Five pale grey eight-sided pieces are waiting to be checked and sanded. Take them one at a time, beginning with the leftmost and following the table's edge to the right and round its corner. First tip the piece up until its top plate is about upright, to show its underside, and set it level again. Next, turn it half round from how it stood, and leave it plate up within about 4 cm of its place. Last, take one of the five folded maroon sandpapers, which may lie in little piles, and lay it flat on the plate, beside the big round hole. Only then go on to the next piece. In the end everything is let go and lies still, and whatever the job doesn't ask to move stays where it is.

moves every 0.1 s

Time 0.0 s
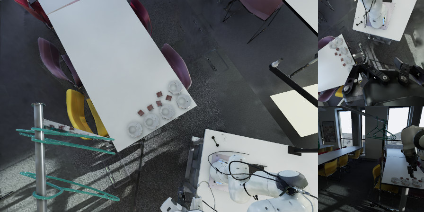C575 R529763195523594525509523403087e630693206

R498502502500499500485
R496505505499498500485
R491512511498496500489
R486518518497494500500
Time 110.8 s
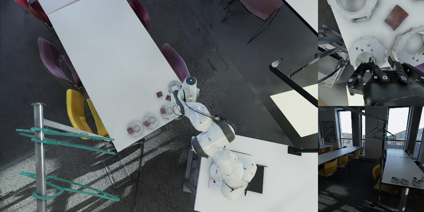C575 R549858365500600500464500593056e563727267

R499498498
R500498498
R500498499
R500498499
hold
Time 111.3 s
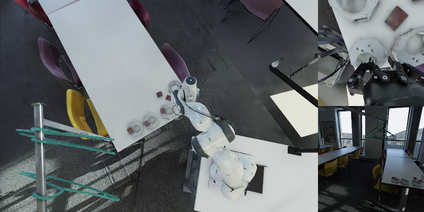C575 R548858365499600499464500593056e563727267

hold
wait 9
R501494499
R501487499
R500477499500498499500
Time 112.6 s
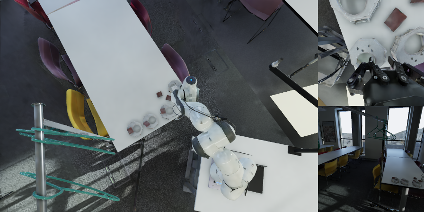C575 R548856365499600499464500593056e564726266

R500469499
R489471498500489499500
R478476497500480499500
R459486495501464499509
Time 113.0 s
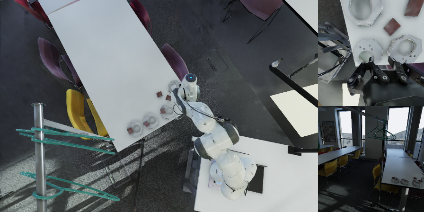C575 R544848364498600499452500588057e565722264

R442494495501452499509
R437500496501449498506
R439503499501450498500
R451507503501459498500
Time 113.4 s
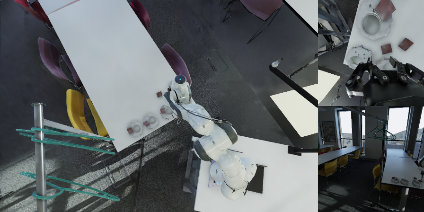C575 R526846360498600499416499554065e564723263

R462512507501466498500
R476515509501476498500
R486516510501484498500
R493514510500491498500
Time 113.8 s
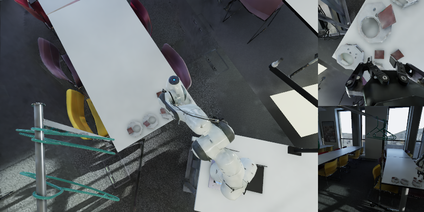C575 R518847360499600499405499532065e562725264

R496512510500496498500
R497509509
R498509508
R498509507
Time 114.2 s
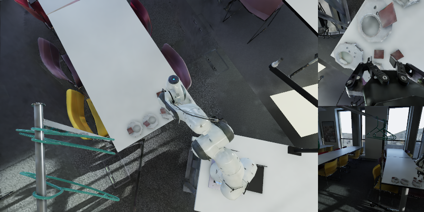C575 R518847361499600499405499530065e562726265

R498509506
R498508505
R498506504
R499503503
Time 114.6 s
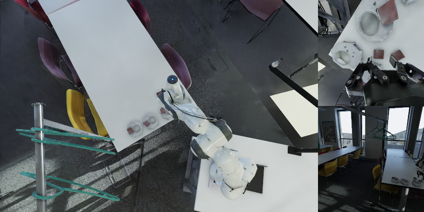C575 R517850362500600499404500529065e561729266

hold
R501498500
R501497499
R501498499
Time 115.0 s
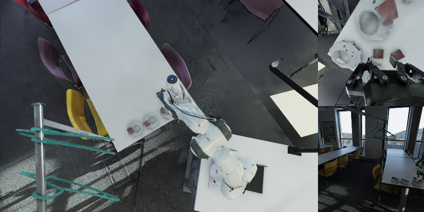C575 R517850363500600499404500529065e561729266

R501498499
R502498498
R502498498
R501498498
R501499498
R501499498
R500499498
R500499498
R500499498
R501499498
R501499498
R501500498
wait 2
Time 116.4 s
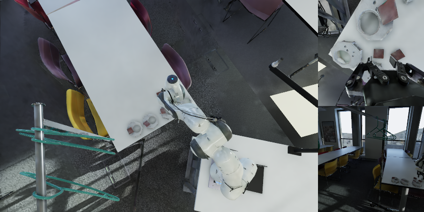C575 R517850363500600499404501529065e561729266

hold
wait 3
R500503502
R500506502501501500500
R500513503
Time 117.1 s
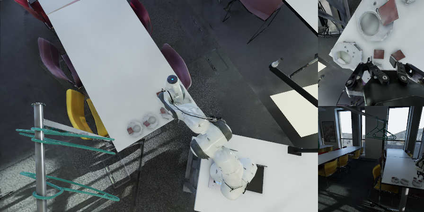C575 R518850362501600499404501529065e561729266

R499519504
R498526506
R496531508
R494534508
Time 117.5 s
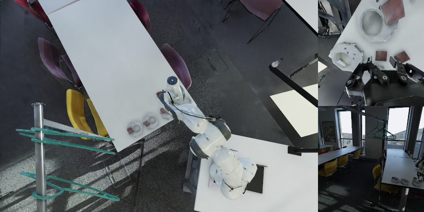C575 R519855361502600498404503530065e560731267

R492534509
R491529509502501502500
R490523510501501503500
R490516511501501503500
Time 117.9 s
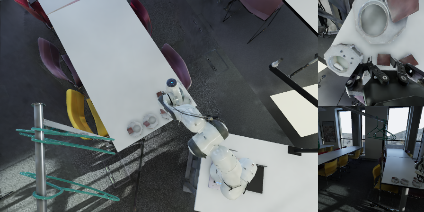C575 R520861361504600498404504529065e559734268

R489511511501501504500
R489509511501501504500
R490509511501501504500
R490509510501502504500
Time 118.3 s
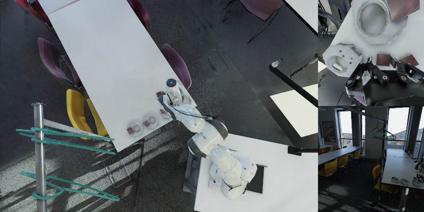C575 R519861361504600498404504529065e558735268

R490509510501502504500
R492509509501501503500
R495507507
R497504505
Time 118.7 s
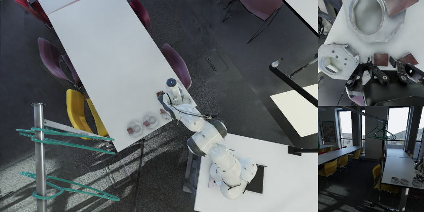C575 R517864363501600499405501531065e558737270

R498501502
hold
hold
hold
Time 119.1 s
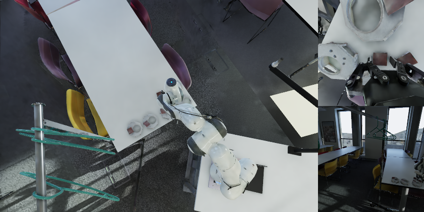C575 R517864364500600499405501531065e558738270

R502499497500499500460
R502498496500499500460
R503498495500499500460
R504498493500499500460
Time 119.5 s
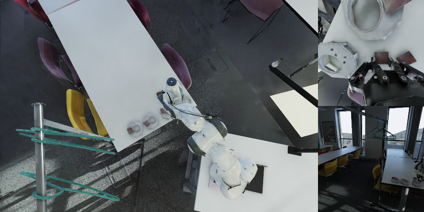C575 R517863364500600500405500531043e559737270

R503499493500499500460
R503499493500499500460
R503499493500499500460
R503499493
R503499493
R503499493
R503492493
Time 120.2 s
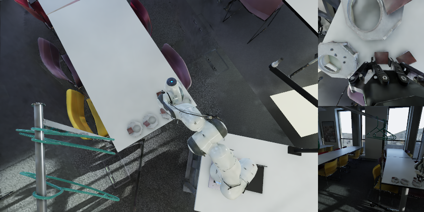C575 R517863364500600500405500531043e559737270

R503486493
R503472493
R503459494
R504451493499498499490
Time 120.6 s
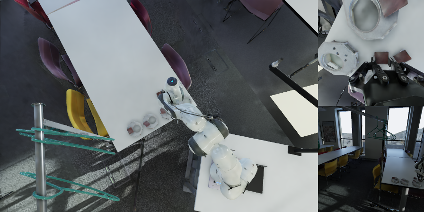C575 R516858365498600501405498531043e560734269

R508448491498495498490
R515459487498484497490
R521471485498474496490
R529483482498460496490
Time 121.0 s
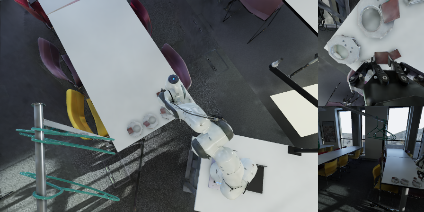C575 R517848364498600502401498514043e563727267

R534490481498449496490
R536492481499441497490
R536491483500437498490
R535490483500435499490
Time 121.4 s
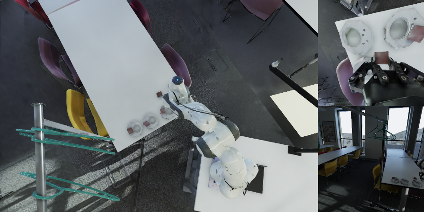C575 R525848360500600500410500456043e569722267

R534490482500434499490
R533490483501435499490
R533490484501437499490
R530490485501444499490
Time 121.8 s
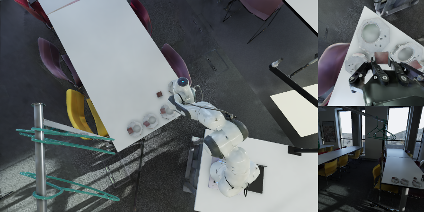C575 R533848356499600500456499410043e576717267

R528491487501451499490
R523492490501461499490
R520494491501468499490
R516497494501478498490
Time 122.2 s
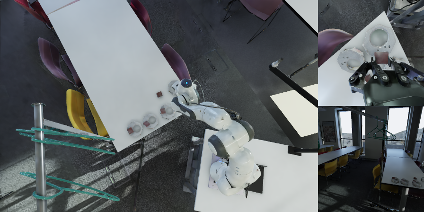C575 R538848354499600499494499400043e581715267

R513500496501486498490
R510503498501492498490
R508506499501496499490
R507507501
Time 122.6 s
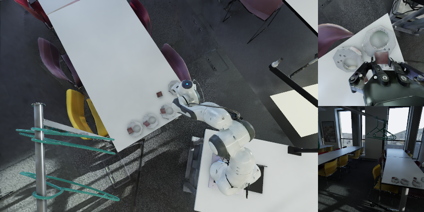C575 R539849352499600499503499400043e581714267

R507509502
R507509503
R507507504
R506504504
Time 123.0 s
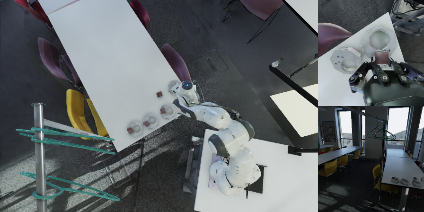C575 R539852352499600500503500400043e581715268

R506502505
R506500505
R506499505
R506499505
R505499504
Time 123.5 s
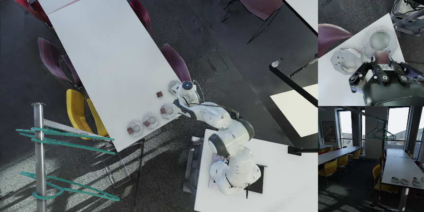C575 R540852352499600500503500400043e581715268

R503499503
R501500502
hold
hold
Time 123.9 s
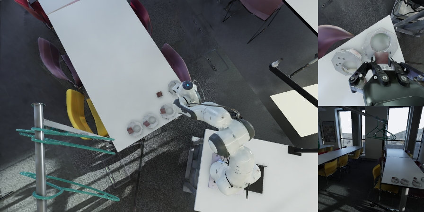C575 R541852353500600500504500400043e582715268

hold
R499499501500501500530
R500499501500501499530
R500499501500501499530
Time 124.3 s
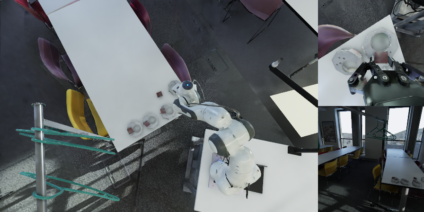C575 R541852353500600500504500400055e582715268

R500499500500501499521
R500495499500501500513
R500490499
R500481500
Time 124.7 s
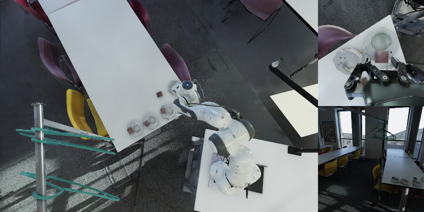C575 R540851354500600501503501400073e582715268

R499473501
R496473511499499499500
R494476520
R488484540498497499500
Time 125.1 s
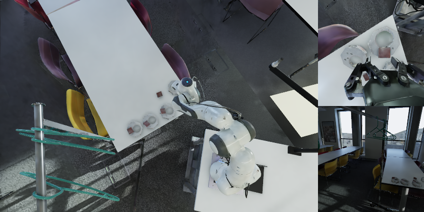C575 R538844358499600502504502400073e582715268

R483492556498496499500
R479501568498495499491
R476507574498494499491
R476513570497494499494
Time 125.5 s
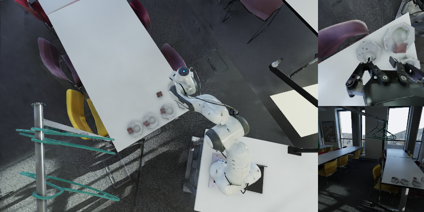C575 R533841376500600503506503400064e579725276

R477516565497494499500
R480518553498495500500
R482520544498495500500
R486518530498496500500
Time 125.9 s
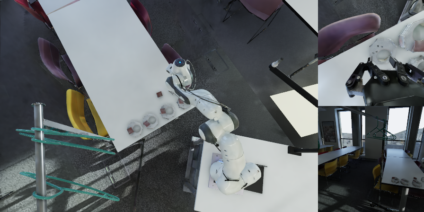C575 R529845391500600502508502400064e577743285

R488514520499496500500
R491509512499496500500
R493504505499496500500
R495501501498497500500
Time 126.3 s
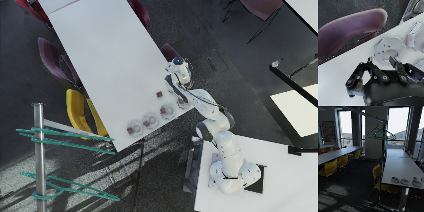C575 R528848395501600502509502400064e576753288

R496499498498497500500
R496499497498497500500
R496500496498497500500
R497501497498497500500
